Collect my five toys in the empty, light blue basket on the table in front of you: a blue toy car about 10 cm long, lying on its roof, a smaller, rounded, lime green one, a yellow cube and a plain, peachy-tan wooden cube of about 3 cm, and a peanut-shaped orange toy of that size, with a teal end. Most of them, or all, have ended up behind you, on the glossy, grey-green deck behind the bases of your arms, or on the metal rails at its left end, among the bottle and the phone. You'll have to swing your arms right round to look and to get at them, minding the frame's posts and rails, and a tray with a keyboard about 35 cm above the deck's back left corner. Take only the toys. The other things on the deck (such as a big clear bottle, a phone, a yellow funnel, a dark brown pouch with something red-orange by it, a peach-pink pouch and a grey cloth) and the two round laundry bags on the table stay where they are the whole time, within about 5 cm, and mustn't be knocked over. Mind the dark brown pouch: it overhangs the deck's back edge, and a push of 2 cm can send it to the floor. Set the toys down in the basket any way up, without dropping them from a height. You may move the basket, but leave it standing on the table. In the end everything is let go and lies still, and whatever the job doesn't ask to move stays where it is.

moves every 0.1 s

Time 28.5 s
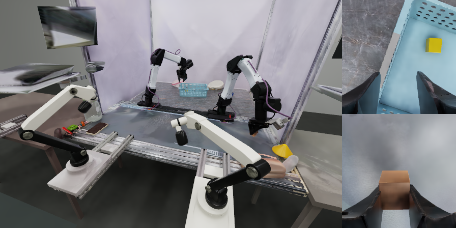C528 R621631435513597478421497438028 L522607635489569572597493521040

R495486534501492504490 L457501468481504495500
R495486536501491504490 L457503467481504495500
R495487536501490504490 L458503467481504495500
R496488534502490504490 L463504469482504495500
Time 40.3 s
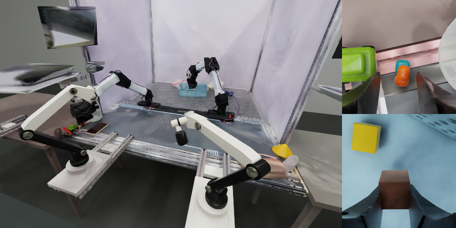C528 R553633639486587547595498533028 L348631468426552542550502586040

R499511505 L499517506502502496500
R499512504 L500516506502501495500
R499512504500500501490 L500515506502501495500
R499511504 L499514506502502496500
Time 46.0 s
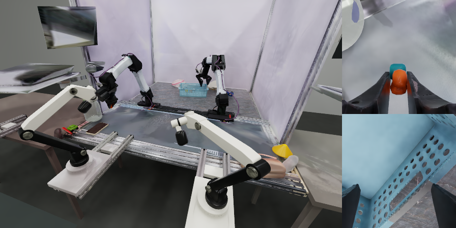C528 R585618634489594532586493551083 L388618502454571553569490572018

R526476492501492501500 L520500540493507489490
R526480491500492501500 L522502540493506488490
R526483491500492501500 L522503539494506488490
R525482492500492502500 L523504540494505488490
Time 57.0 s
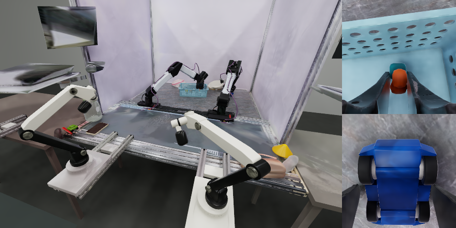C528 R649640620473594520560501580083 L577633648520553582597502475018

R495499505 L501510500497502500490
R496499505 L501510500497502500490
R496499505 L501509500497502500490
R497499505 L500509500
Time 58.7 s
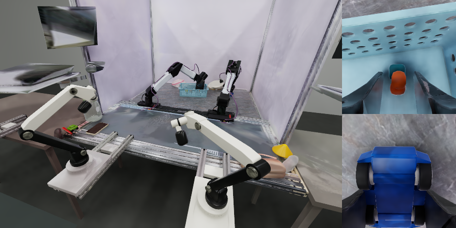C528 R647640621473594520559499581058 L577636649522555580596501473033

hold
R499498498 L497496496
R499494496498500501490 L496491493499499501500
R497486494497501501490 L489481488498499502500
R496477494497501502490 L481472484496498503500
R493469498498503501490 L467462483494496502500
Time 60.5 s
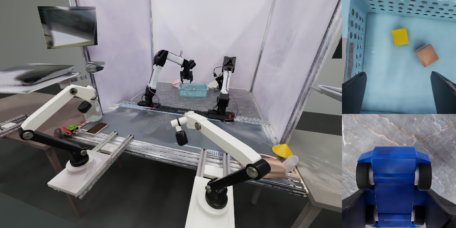C528 R627625624476595521577505564058 L537612638506573569600493499071

R482478500501512497490 L448489469486490495500
R481478500501512497490 L448491469485490495500
R481478500501512497490 L447493468485490495500
R482480499501512497490 L448495468485490495500
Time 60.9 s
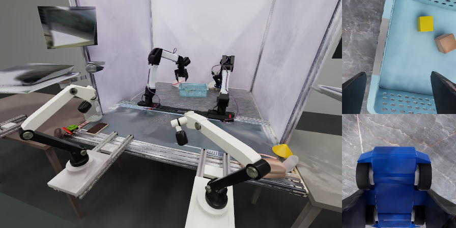C528 R621621624479595522582505556058 L524607632505578563599487509071

R482480499501513497490 L446498467485490495500
R482479499502513497490 L447499467485489496500
R482479500502513496490 L447501467485490496500
R481480500503513496490 L448502466485489496500
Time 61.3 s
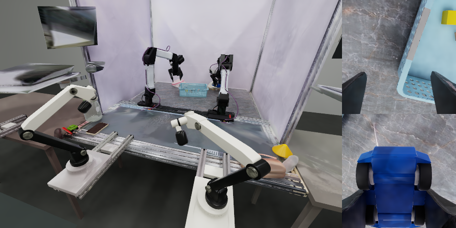C528 R614617624482595524588505548058 L510604627503583556596482521071

R481480501503513496490 L447505464484489496500
R481482501503513497490 L449505464484489496500
R482482501503513497490 L450506463484489496500
R482483501504513497490 L450506462484490496500
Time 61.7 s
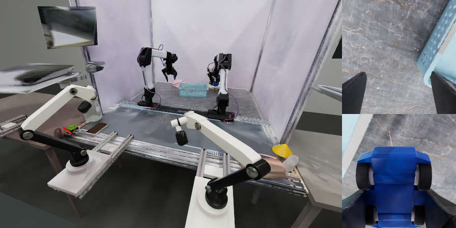C528 R606614624485596525592504540058 L496602622501587549592480534071

R482484501504513497490 L451507461484490496500
R481485501504513497490 L452507460484489496500
R480486502504514497490 L453507459484489496500
R480488502504514497490 L455508457484490496500
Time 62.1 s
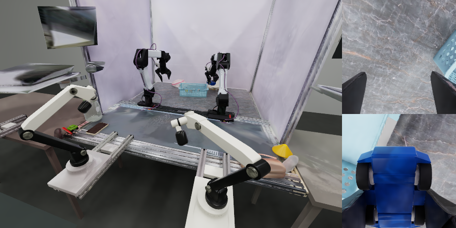C528 R599612624488596527595503531058 L482601616499590543585478547071

R480490501503514497490 L455508456484490496500
R480491501503513497490 L456508455485490496500
R481491501503513496490 L458509455485491497500
R481492502504514496490 L460509454485491497500
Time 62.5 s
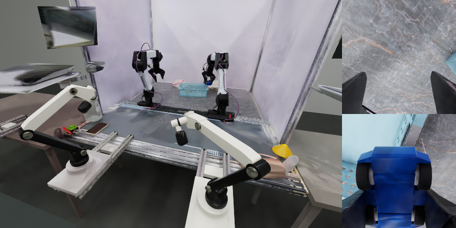C528 R591612624491596527598503522058 L467599609497593537576478561071

R481492502504514496490 L462510453485491497500
R482492502504514496490 L463510453485490496500
R482492503504514497490 L465510451486490496500
R482492504505514497490 L467509451486490496500
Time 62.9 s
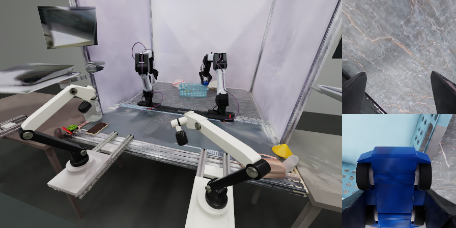C528 R583612623495596527599502512058 L453599601493595532565480574071

R482492505505514497490 L470509451487490496500
R482494507506514497490 L472509451488490497500
R481495509507514497490 L473510451488490497500
R482496511507513497490 L476509453489490497500
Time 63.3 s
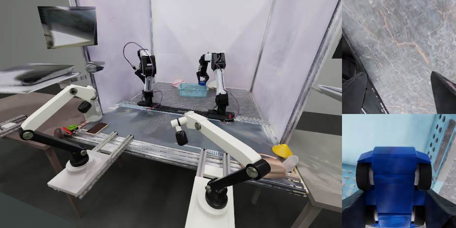C528 R576612623498596528600502503058 L440598591486596525550485586071

R483499514508513497490 L477509454490490497500
R484503516509512497490 L479509455490490498500
R486506518509512498490 L482508457492491498500
R493514512506509497490 L484508458492492498500
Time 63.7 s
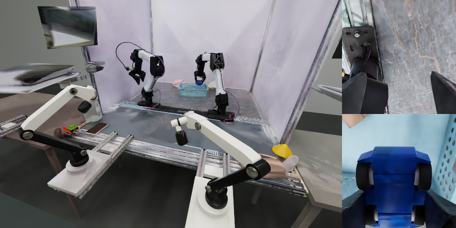C528 R569612625500594534600502495058 L428598579477596516532492594071

R500522504501507496490 L485507458493491499500
R506527498498506495490 L487507461494492499500
R507520500499505495490 L488506462495492499500
R506514504501504496490 L487506463496492500500
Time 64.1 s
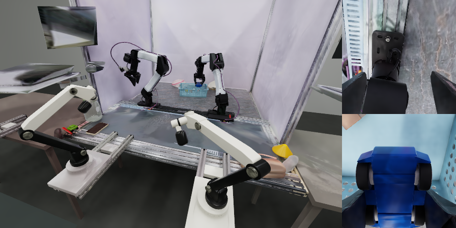C528 R569617623501595531600502491058 L420598566472596506515498599071

R505509506502503496490 L485506465497492501500
R505508506502502496490 L483505465498492503500
R505508505501502496490 L483504465499492504500
R505508504501502496490 L482505465500492504500
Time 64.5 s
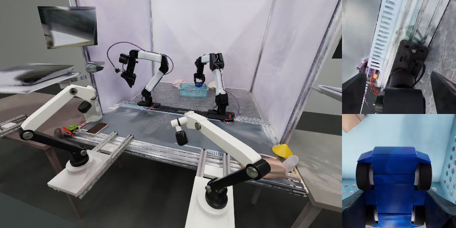C528 R569617624502595532600501490058 L415597552467594495498504600071

R505508503501502496490 L483505465501492504500
R503506502500501497490 L483505465502493504500
R501503501 L484504466502493505500
L483503466503493506500
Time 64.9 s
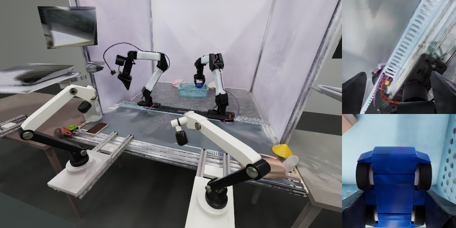C528 R570619624506595532599498489058 L411598539466593488482506598071

R499498501 L481501466503494508500
R499496501 L484500478503497507500
R499496501 L482498477503497508500
R499496501 L481496475503497510500
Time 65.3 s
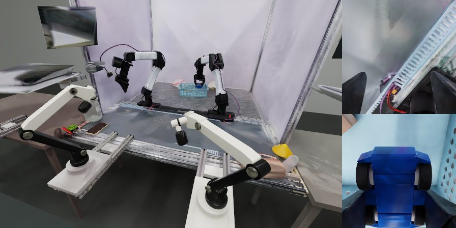C528 R570620624506595532599497489058 L407599528465592485472505596071

R499496501 L479496467504493511500
R499496501 L478498462504492511500
R499497501 L477497463505493512500
R499497501 L476497463504493513500
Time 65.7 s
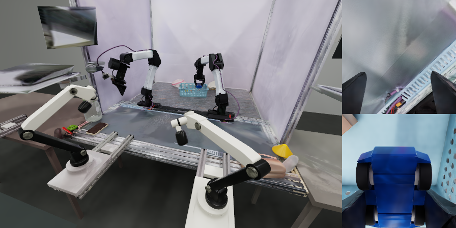C528 R570620625506595532599498489058 L404600515462591482460501591071

R500497501 L476496462504493513500
R500497501 L476496462504493514500
L475496462504492514500
L475496461505491514500
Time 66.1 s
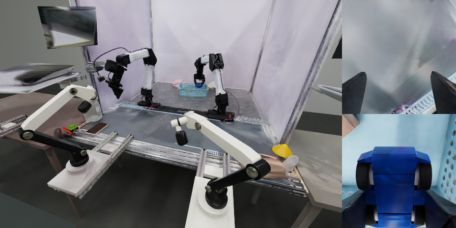C528 R570619625506594533599498489058 L400601501458588480450496587071

L475497462505491514500
R500501498 L474498462506490514500
R500501498 L474501463507490513500
L473503464508491512500
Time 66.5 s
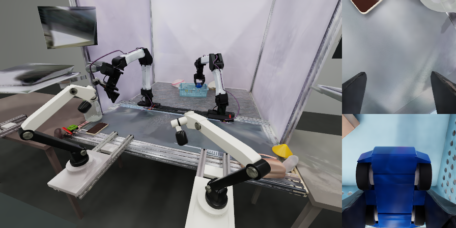C528 R570619625506594533599498489058 L394603487454586478441489580071

L471505465509491512500
L472508466509492511500
L473510468509492510500
L473512469509492510500
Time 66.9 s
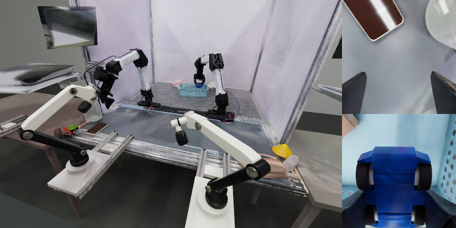C528 R570619625506594533599498489058 L388608475452585479434482573071

L473514470510492509500
L473516471510492509500
L474517472510493509500
L474519474509493509500
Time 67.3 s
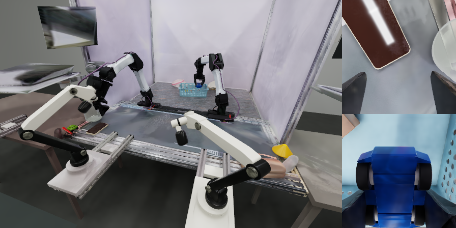C528 R570619625505594533599498489058 L381615464452585480429475566071

L474518474509493508500
L473518474508493508500
L470516474508493508500
L469516475507493508500
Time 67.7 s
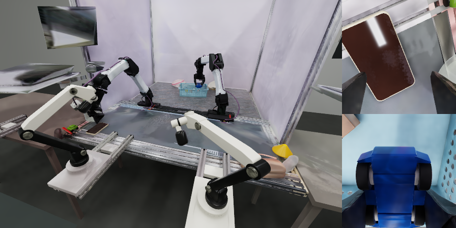C528 R570619625505594533599498489058 L375623454451585481425471559071

L465514479507494508500
L461513484507494507500
L454509496507497506500
L451507506507499505500
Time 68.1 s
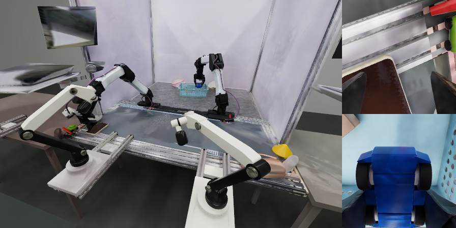C528 R570619625505594533599498489058 L365628444449583478423466554071

L452505521508502504500
L460503528509503502500
L470503527509503501500
L482501520508502501500
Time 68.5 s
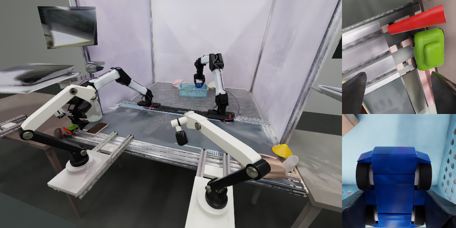C528 R570619625505594532599498489058 L352629449446582482425464556071

L487500519507502501500
L490500519507502501500
L488499519506503501500
L488498518505503501500
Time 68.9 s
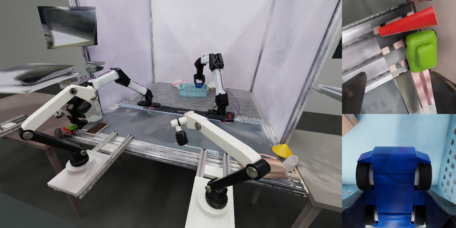C528 R570619625505594532599498489058 L350629450446582483425463555071

L487499519505503501500
L488500520506503501500
L488499518506503501500
L489499517506503501500
